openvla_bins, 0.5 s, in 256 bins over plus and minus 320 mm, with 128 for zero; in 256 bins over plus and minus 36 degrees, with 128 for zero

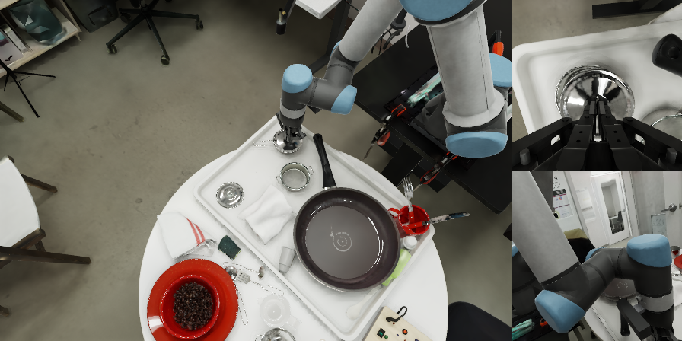R 113 -115 1103, 2 44 90, 60 71 -36, 3. Camera 1017, -1 -44 -90

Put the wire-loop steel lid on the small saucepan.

127 126 130 128 128 128 0
